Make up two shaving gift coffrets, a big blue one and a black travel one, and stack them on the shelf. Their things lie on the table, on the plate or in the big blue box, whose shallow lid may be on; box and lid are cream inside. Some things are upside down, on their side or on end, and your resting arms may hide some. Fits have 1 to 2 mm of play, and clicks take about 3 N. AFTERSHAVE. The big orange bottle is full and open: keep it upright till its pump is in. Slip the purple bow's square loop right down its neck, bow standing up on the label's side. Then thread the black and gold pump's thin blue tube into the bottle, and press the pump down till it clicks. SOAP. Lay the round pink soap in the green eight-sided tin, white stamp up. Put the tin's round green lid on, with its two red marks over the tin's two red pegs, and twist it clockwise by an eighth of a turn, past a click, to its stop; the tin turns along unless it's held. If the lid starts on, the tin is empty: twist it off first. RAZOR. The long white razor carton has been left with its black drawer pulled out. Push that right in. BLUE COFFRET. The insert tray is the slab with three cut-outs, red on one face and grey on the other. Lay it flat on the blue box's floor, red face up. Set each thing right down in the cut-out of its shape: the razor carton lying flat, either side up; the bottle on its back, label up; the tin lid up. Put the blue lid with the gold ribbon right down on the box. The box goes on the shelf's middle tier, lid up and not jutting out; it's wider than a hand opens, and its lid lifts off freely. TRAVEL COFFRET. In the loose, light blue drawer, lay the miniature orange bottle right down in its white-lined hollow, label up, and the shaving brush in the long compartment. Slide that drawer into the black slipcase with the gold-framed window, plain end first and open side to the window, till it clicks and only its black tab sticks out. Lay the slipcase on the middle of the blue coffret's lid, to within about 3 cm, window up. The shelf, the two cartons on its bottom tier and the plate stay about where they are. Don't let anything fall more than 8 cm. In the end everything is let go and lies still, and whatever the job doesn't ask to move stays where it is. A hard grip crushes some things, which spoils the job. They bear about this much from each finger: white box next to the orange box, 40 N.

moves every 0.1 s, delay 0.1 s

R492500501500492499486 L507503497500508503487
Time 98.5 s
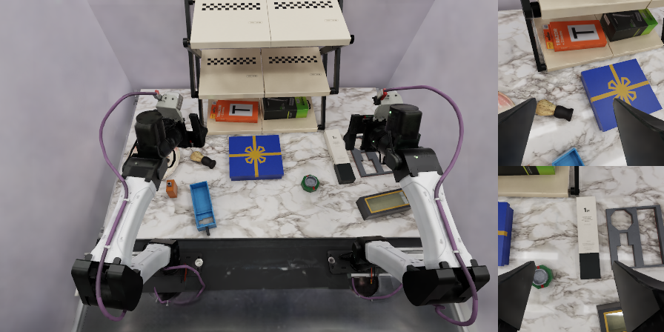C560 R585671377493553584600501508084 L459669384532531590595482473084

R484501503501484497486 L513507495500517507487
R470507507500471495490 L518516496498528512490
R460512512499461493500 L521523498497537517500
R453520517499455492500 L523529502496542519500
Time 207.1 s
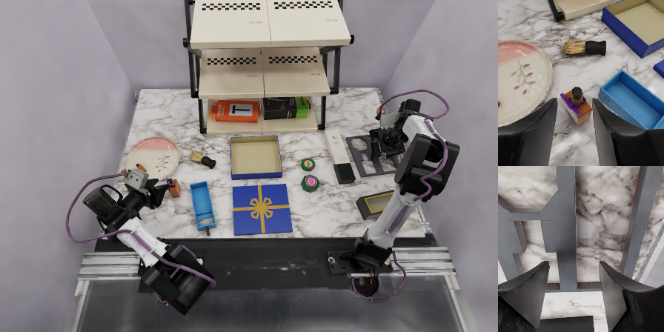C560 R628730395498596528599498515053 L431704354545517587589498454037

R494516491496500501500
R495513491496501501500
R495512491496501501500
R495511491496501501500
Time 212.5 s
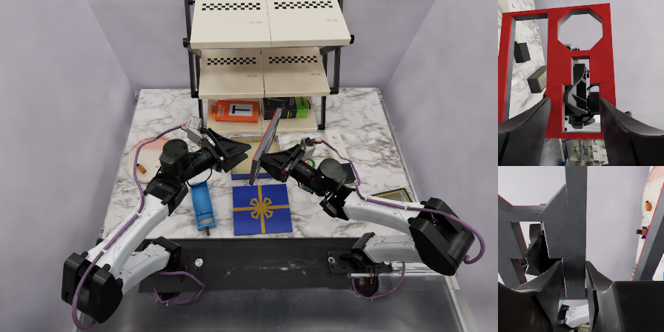C560 R509672358420490559493600507023 L500663359579506561516402489053

R504478501506503509490
R504480500506502508490
R504481500505502506490
R504483499505501506490
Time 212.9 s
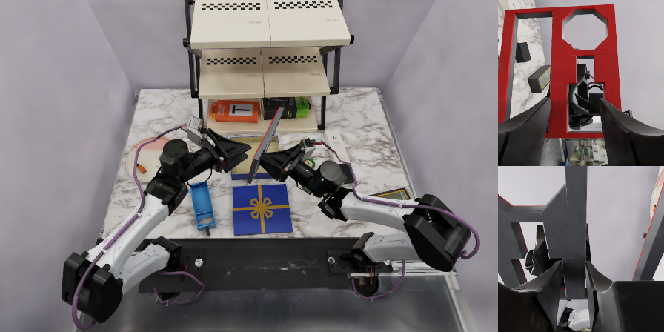C560 R509671358421486560489599509023 L500663359579506561516402489053

R504484499504501505490
R503484499504501505490
R503485500504501505490
R503487500504501504490
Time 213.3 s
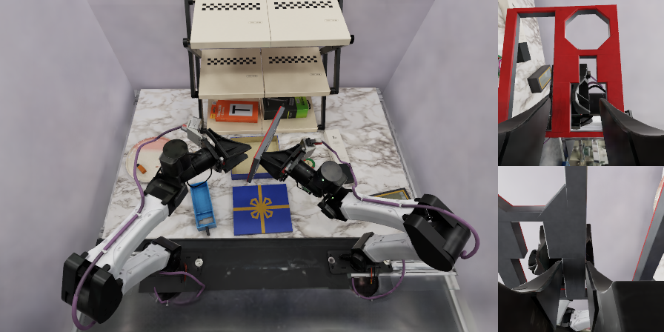C560 R509669358422484560487599510023 L500663359579506561516402489053

R502490499503501503490
R501495500
R501498500
hold
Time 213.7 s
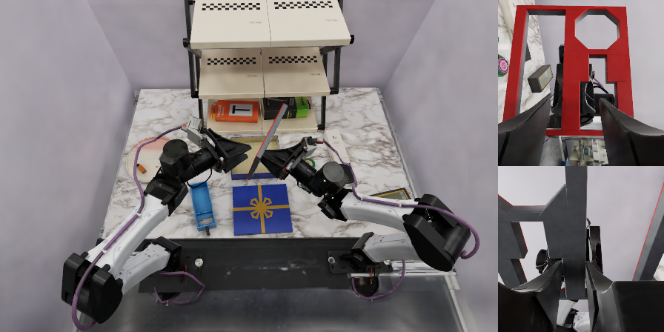C560 R510666358423479560484598513023 L500663359579506561516402489053

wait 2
L503498502501500500500
L505496505503500499500
L513496511503501499500
L519496519503502499500
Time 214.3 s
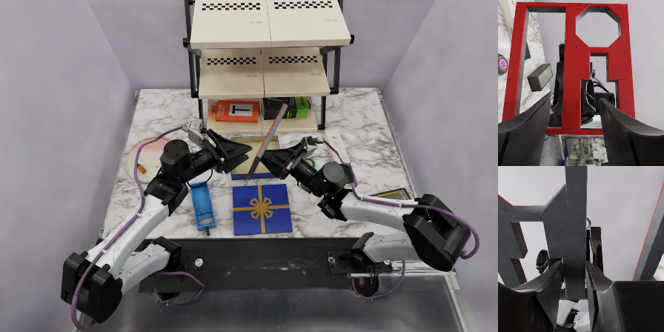C560 R510666358423479561484598513023 L501664358580506560516402489053

L524495524503501499500
L524487525504500498500
L522478521507500497500
L521473519508500496500
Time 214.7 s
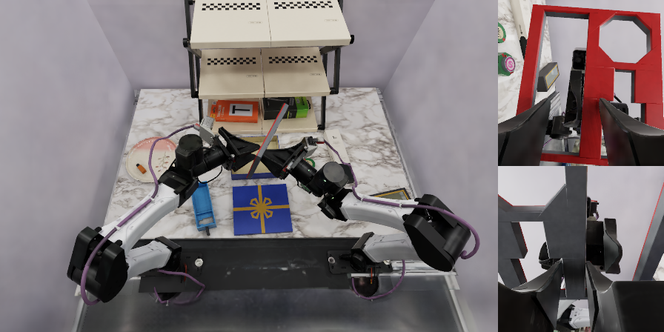C560 R510666358424479561484598514023 L507670364580512559519402494053

R499502499 L519478514507501497500
R498503498 L519482510506502497500
R497503498 L515485505505503497500
R497503497500497498490 L514485501505504498500
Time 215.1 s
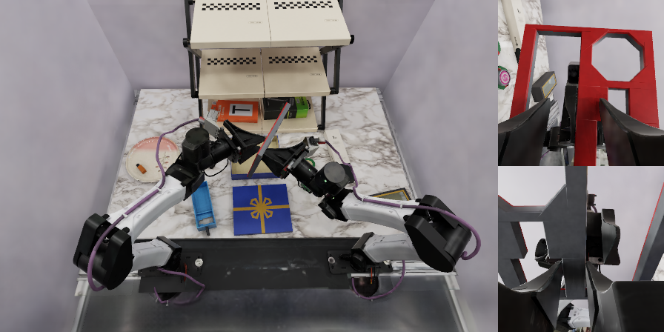C560 R511666359425479563484598514023 L511668369579510561518402492053

R496502497500497498490 L512486498504504498500
R497502497500497498490 L511485497504504498500
R497502497 L511486496504505498500
R497502497 L511486496504505498500
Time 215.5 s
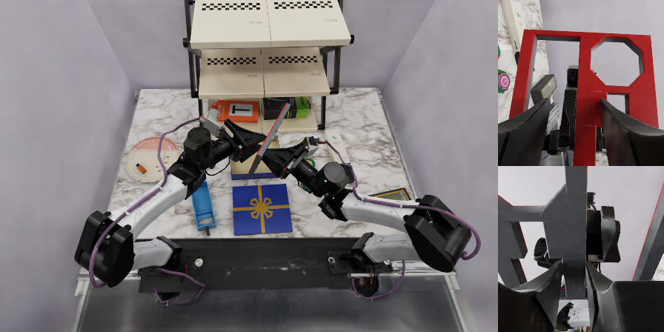C560 R511666359425479562484598514023 L511668370578510562518402492053

R497502498 L510487495503505498500
R497502498 L509488495503505498500
R497502498 L509488495503505498500
R497502498 L509488495503505498500
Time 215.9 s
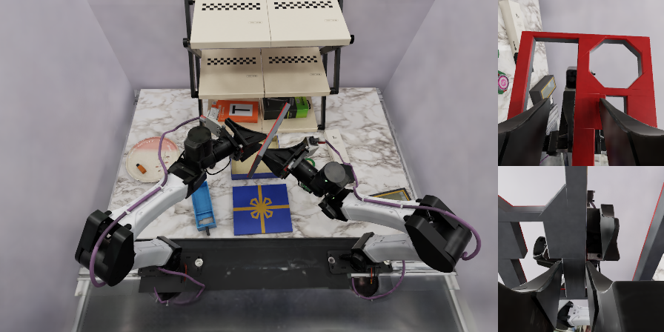C560 R511666359425479562484598514023 L511667371578509562518402492053

R497503498 L508490494503505498500
R496503499 L507491494503505499500
R496503499 L507492494503505499500
R496504499 L507492494503505499500
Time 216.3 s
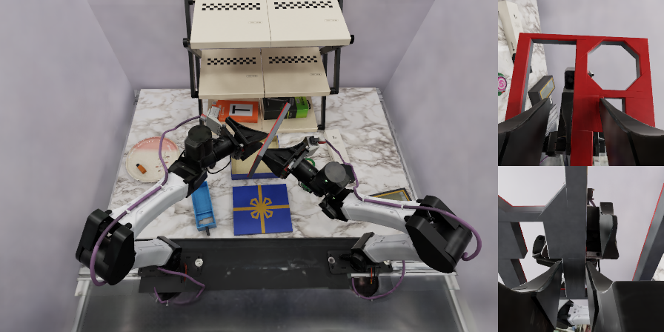C560 R511665359424478562484598514023 L512666371578509562518402491053

R496504499 L506493493502505499500
R496503499 L506493493502505499500
R497503499 L506494493502505499500
R497503499 L502496493502504499500
R497503499 L497498492501503500500
R497503499 L496498492
R497503499 L494497492501502500500
R497503500 L494498492
R497503501 L495499492
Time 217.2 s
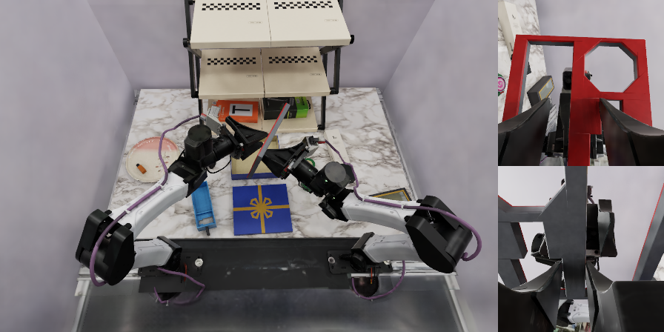C560 R510665358423478560484598514023 L512665371578508562518402490053

R498503502 L495501493
R501499505500503501490 L493502498
R502496506500504502490 L492503501
R502495506501504502490 L491503502500497501500
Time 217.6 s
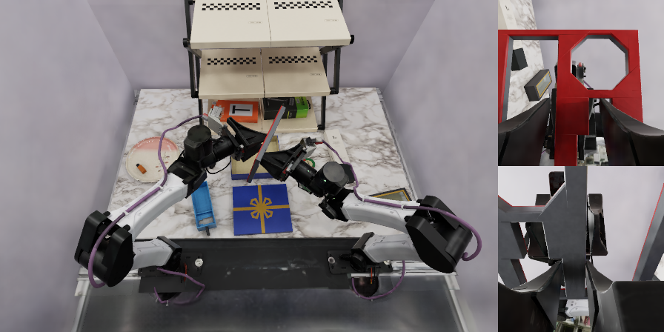C560 R509668356421482558486598512023 L513664368581507558516402489053

R502495506501504502490 L492504502500497501500
R502495506501504502490 L493505503500497501500
R502495505501503502490 L495507504499498501500
R502494503 L496506505
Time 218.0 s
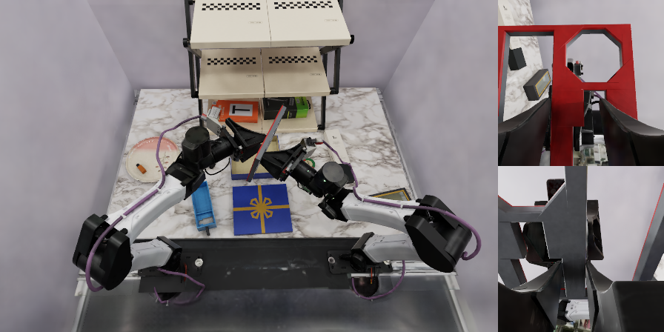C560 R509668357422482560486598512023 L512664367581506558516402488053

R501494501 L498504504
R501494500 L500502502
R500496500 L501502501
R500497500 L500502501
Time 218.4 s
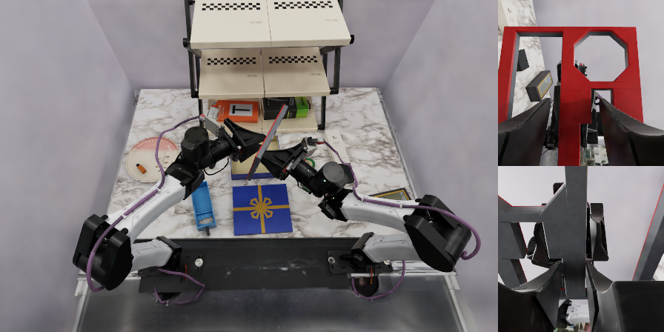C560 R510667358423480561485598513023 L511664368580507559517402489053

L501502501
L501502501
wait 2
L503499500
L505497499501502499500
L506494499501502498500
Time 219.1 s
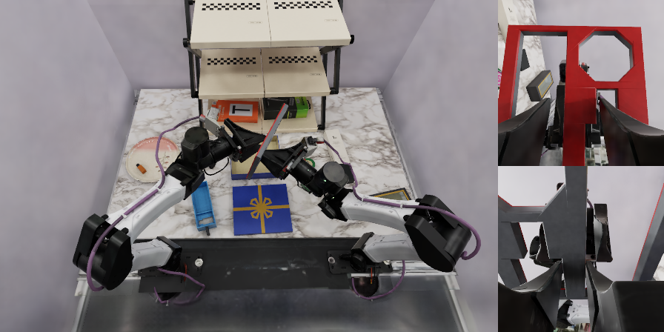C560 R510666358423480561485598513023 L511665368580507559517402489053

L507494501
L509493502
L510493503
L509493502
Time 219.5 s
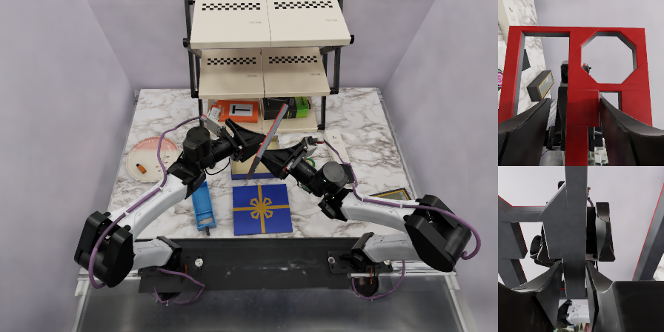C560 R510666358423480561485598513023 L512666369581507559517402489053

L506491501
L504490501
L504490501
L504490500
L504490500
L503490501
